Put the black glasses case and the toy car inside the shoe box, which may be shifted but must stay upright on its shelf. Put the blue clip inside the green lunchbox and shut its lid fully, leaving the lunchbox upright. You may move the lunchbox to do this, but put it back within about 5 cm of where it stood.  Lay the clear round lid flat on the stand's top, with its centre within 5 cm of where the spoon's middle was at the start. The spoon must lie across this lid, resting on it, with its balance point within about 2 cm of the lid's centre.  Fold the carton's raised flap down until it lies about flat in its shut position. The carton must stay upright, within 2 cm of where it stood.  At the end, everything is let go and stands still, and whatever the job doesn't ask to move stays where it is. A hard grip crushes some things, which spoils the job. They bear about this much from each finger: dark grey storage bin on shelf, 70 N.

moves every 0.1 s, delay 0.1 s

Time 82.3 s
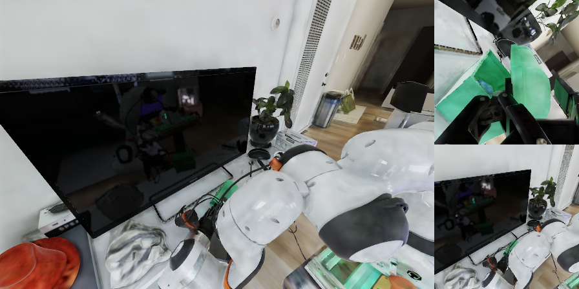C532 R510644358547500588553420472052e554553296

R487492476494503505500
R490490481492506512500
R491488487489508517500
R495489493488509521500
R500489497487510523500
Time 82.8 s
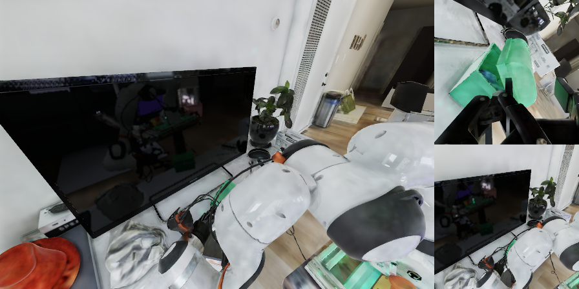C532 R504641350549516586561424478052e553545297

R504490500487511524500
R507491500487511524500
R509492500487511524500
R510492500487510524500
R511492500488510524535
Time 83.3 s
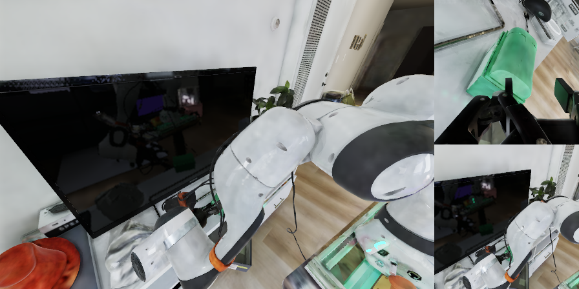C532 R503638350550545574579441483052e555525306

R512492501488510523535
R513493502488511523532
R513494504487511523523
R513495506487511524513
R514494507487511524500
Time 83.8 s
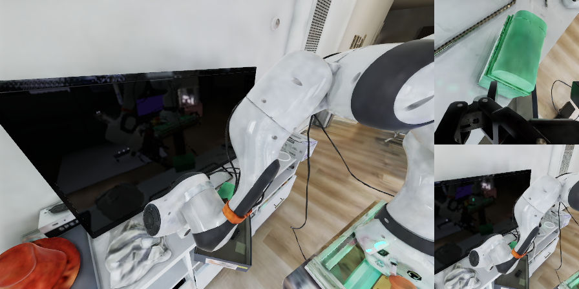C532 R504637351541570558591462482087e562505316

R515494508487511523500
R515494508487511523500
R514495508487511523500
R512495508487511523500
R511495508487511522500
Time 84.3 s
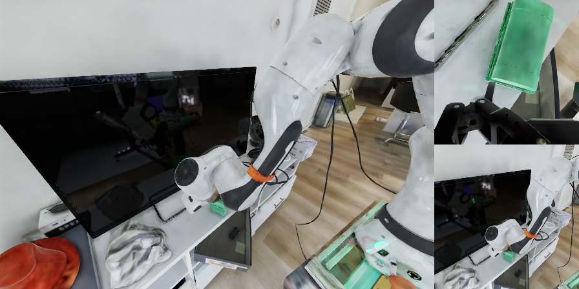C532 R508637355523589540596486476087e574491325

R510494508487511522500
R509494508487511522500
R508494509488511521500
R506495507492508515500
R504495508493508514500
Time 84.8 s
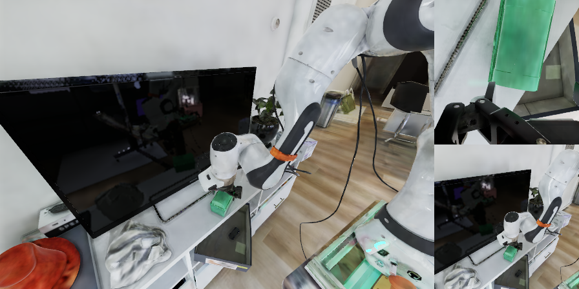C532 R512636357501597522594506466087e584484332

R501495507493507514500
R500496509493507514500
R501496512492507514500
R502497513492508514500
R500497512495506510500
